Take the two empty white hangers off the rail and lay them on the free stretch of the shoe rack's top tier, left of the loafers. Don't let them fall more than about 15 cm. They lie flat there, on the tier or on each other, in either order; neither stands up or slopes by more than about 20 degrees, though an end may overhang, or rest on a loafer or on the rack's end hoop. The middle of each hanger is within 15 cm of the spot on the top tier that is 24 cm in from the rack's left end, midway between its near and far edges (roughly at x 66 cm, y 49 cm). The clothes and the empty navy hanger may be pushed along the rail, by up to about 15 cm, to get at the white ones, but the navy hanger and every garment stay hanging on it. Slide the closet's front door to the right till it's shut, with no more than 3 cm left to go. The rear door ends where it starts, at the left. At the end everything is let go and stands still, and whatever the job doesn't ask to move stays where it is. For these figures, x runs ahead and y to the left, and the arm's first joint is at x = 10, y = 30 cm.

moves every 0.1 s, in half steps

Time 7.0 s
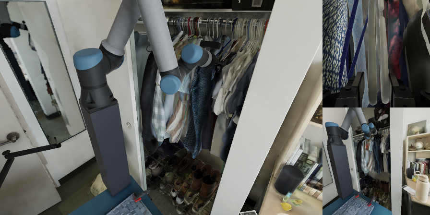C531 R577563472563535570574500433025

R502500512
R502502512
R503502512
R503502512
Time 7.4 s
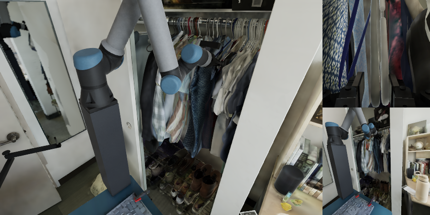C531 R577564473563535570574500433025

R503500512
R503500510
R503500510
R505500509
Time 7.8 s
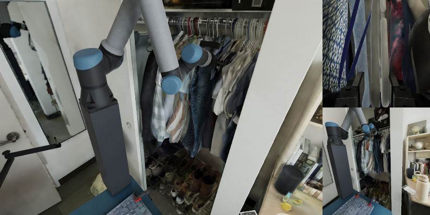C531 R577564474563535570574500433025

R505500509
R504500507499498498475
R504498505499498498475
R503498503499498498475
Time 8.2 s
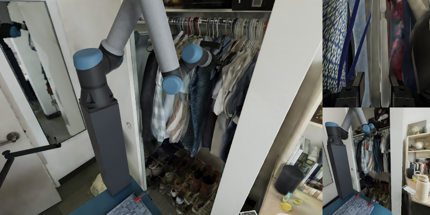C531 R577564475563535570574500433017

R501498504
R501500504500500500490
R501500504500500500490
R501500504500500500490
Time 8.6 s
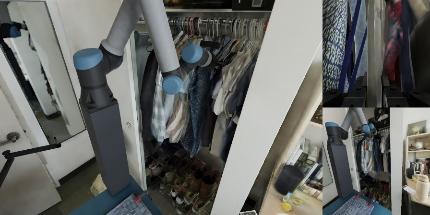C531 R577564475563534570574500433010

hold
hold
hold
hold
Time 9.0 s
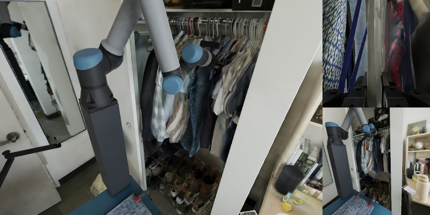C531 R577564475563534570574500433010

hold
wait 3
R500480500
R500460500
R500452500
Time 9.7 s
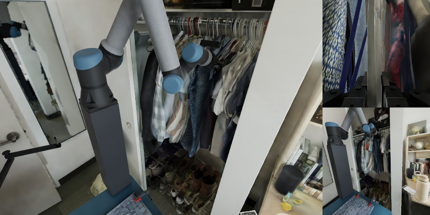C531 R578562475563535570574500433010

R500448500
R491460490
R484472480
R477482471
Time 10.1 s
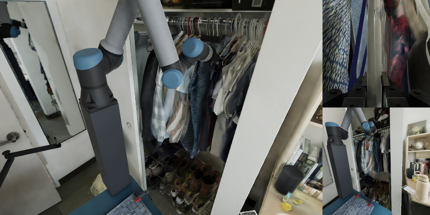C531 R577558474563535570574500433010

R473488464
R470492461
R469494459
R469494457
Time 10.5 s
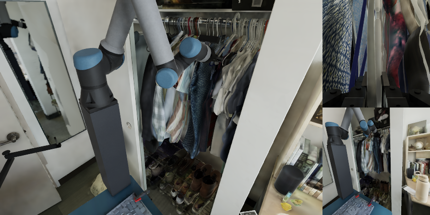C531 R574557470563535570574500433010

R469494457
R473494464
R473494466
R471494467
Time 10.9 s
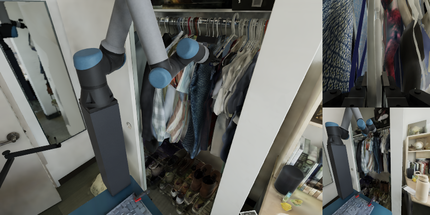C531 R570557466563535570574500433010

R474494470
R456468449490500507490
R459466454490500509490
R441442434480500518490
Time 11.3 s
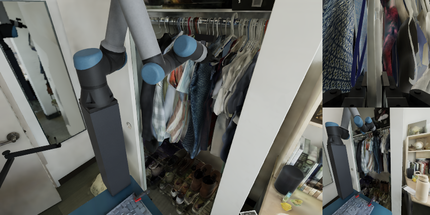C531 R567555461562538569574500433010

R448450444482500516490
R430432427473500523490
R416418412465500529490
R401404398459500537490
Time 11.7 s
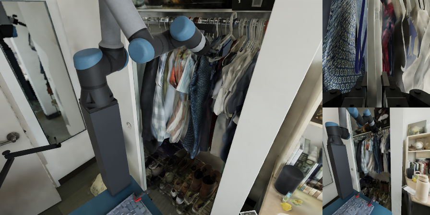C531 R560548453558550564574500433010

R417420416465500531490
R407412411462500534490
R401404404459500537490
R395394391454500541490
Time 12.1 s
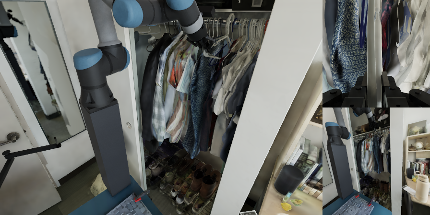C531 R550538442549568555574501433010

R414414415464500532490
R411410412462498534490
R410408408460498535490
R406402401455500538490
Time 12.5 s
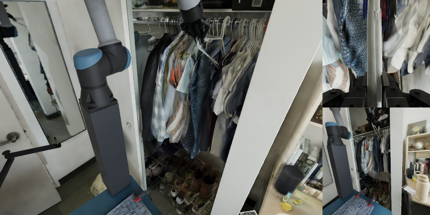C531 R539528431537582543574501433010

R402396394450500542490
R400396394449500544490
R402398396447500545490
R408404402447500547490
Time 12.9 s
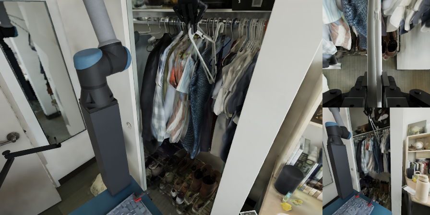C531 R528516418521595524574501433010

R414410409447500547490
R424420420447500547490
R433428430447500547490
R445440441447500547490
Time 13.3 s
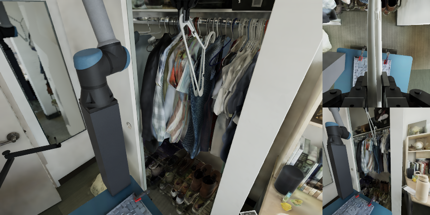C531 R518507408501600502574501433010

R454450451447500547490
R469464467460500535490
R481476478471500523490
R490486488485500513490
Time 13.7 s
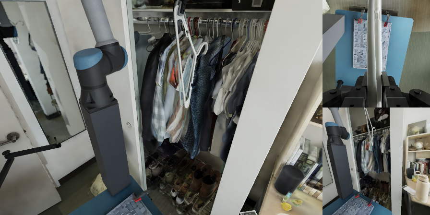C531 R514502403485598485574501433010

R496492495492500507490
R498496499
hold
hold
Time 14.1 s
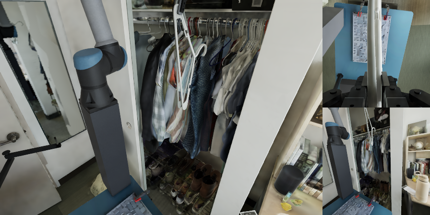C531 R514502403483597482574500433010

hold
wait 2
R505508496
R518532484505504503490
R535570464508510506490
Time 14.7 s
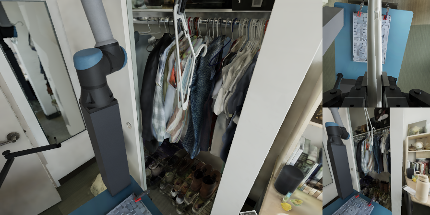C531 R514503402483597482574501433010

R554620442512518513490
R566676420516526520490
R570730400520532525490
R553696418517528522490
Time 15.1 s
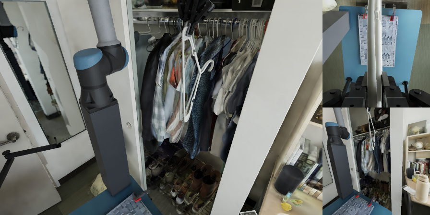C531 R522520394475596490567510427010

R544736410520532525490
R526776407523538529490
R516730426519532523490
R495776426523538529490
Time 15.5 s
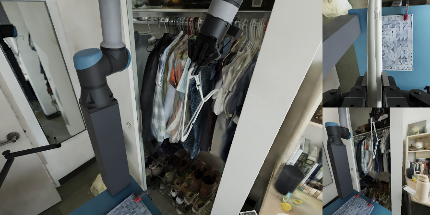C531 R527549383464593502555523420010

R487708450516528520490
R464758450523534527490
R467698466516526520490
R441754471523536527490
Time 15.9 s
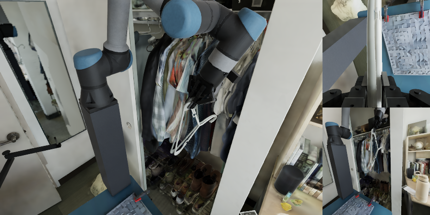C531 R525576377456589514542534416010

R449696482516528520490
R419748495523536527490
R432690502518528520490
R399736519523536527490
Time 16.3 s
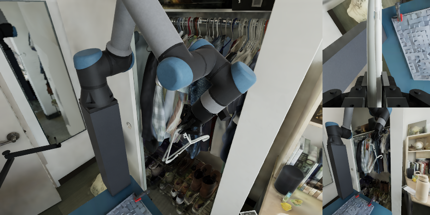C531 R517603375451583527527544414010

R369764545528542529490
R388716544522534525490
R362732570525538528490
R394666559519528522490
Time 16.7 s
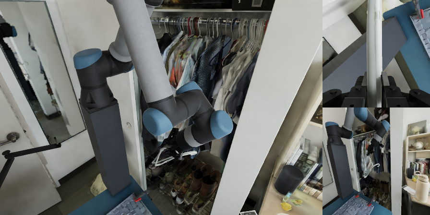C531 R504630380447574542509554416010

R376676583522532525490
R363676607524536526490
R387638592521530521490
R379636611521532523490
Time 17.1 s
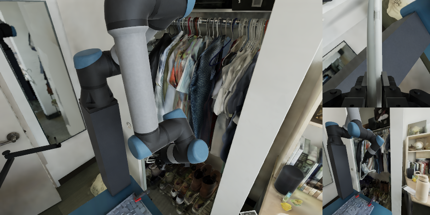C531 R490650390447564555493561421010

R381620619521530523490
R386608623521528523490
R399590618520526519490
R422564594515520516490
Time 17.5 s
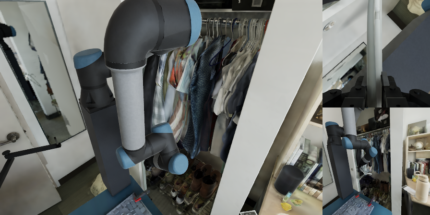C531 R477664403448555566478566428010

R448540565511514509490
R468522541506508507490
R484510524505506503490
R491504513
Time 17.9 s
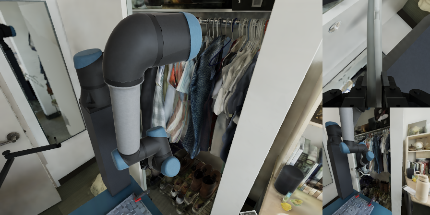C531 R472668409449551570473568431010

R494500508
R495500506
R495498506
R497500503
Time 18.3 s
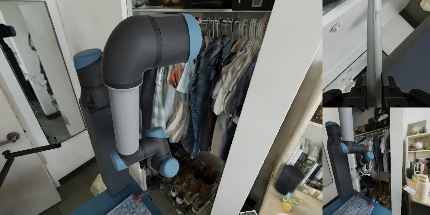C531 R472668410450550571472568432010

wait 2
R504504501
R517520501501498498490
R535542504503496495490
R557572508506496492490
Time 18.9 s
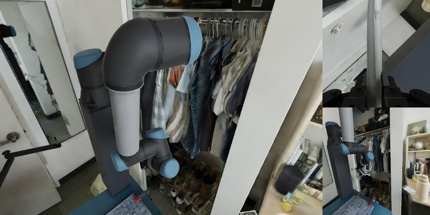C531 R473670410450550571473569433010

R580604518509494489490
R601634531512494486490
R618662546516494483490
R629688568519492480490
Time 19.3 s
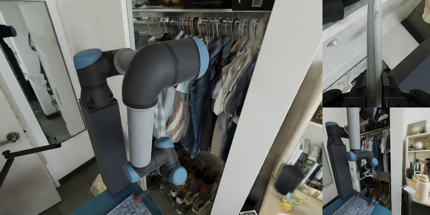C531 R484684413452549573478574436010

R634708592523492479490
R604664577518492482490
R600676600520492484490
R595686622520492482490
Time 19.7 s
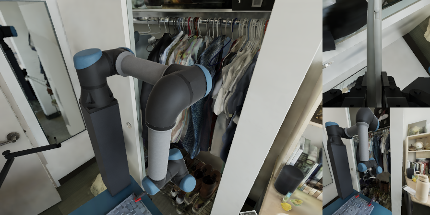C531 R497706423453546575486580442010

R589708653523492481490
R567668628518494484490
R555676651520494484490
R537678668522492483490
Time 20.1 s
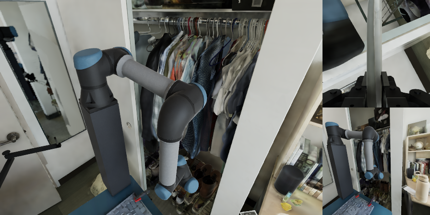C531 R507729440455543578493586449009

R522690694526492482490
R511650657521494485490
R492650669523494487490
R471644676523494487490
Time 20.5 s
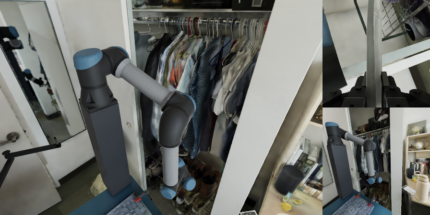C531 R508749460456538581500590457010

R451646688523494487490
R432642691523494487490
R417628685523494487490
R408612667522494489490
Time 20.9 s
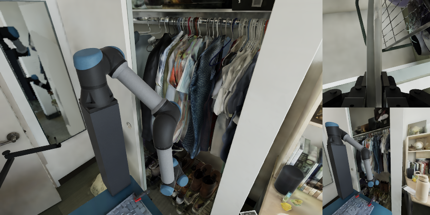C531 R501766483456532584506594467010

R406592647520496490490
R411572620517496493490
R422554596513496494490
R441536568509498495490
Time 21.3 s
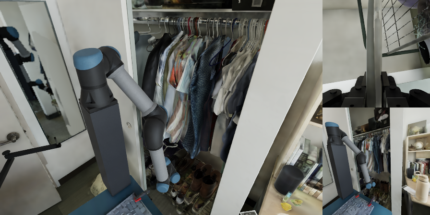C531 R491776498456528585509596474010

R463522542505498496490
R480512525
R491506513
R498502507
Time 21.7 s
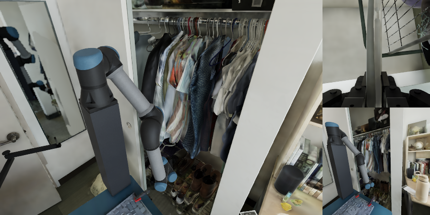C531 R487778502456526586510596475010

R501502504
hold
hold
hold
